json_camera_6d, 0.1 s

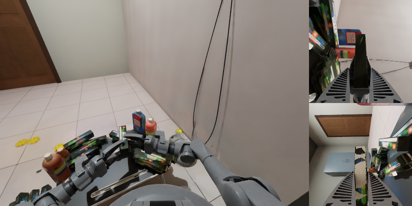R -156 199 696, -97 -14 21, -1 85 53, 36. L -170 227 655, 64 -42 65, -1 -84 -54, 58. Base. Camera 713, 0 -84 -54
{"right": {"position": [-0.156, 0.199, 0.696], "rotation": [0.251, -0.515, 0.820, -0.008, 0.846, 0.534], "gripper": 0.036}, "left": {"position": [-0.170, 0.227, 0.655], "rotation": [-0.770, -0.337, 0.542, -0.008, -0.844, -0.536], "gripper": 0.058}, "base": [0.000, 0.000, 0.000]}

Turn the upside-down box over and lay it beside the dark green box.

{"right": {"position": [-0.156, 0.200, 0.696], "rotation": [0.251, -0.515, 0.820, -0.008, 0.846, 0.534], "gripper": 0.033}, "left": {"position": [-0.175, 0.229, 0.649], "rotation": [-0.773, -0.337, 0.538, -0.009, -0.841, -0.540], "gripper": 0.059}, "base": [0.000, 0.000, 0.000]}
